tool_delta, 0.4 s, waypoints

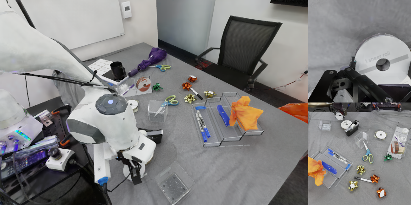R -103 569 253, 2 100 0, -28 1 96, 78. Camera 617, -4 67 74, 100 6 0

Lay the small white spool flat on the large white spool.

R475557495498502411460
